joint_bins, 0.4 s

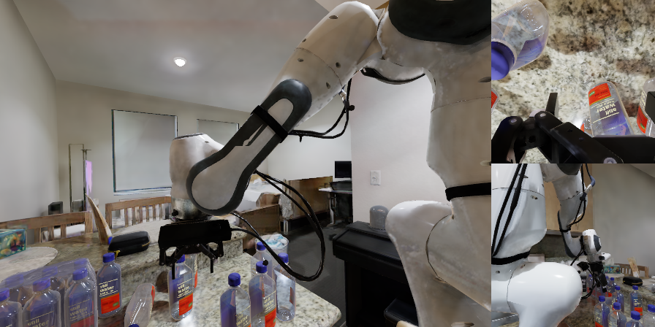R joints 40 -8 -18 -142 -19 142 67, 468 158 181, 18 -10 -98, 50 87 0, 85. Camera 26 404 455, 71 -71 0, -71 -71 -3

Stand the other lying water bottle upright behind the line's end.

133 161 133 147 83 145 183 254
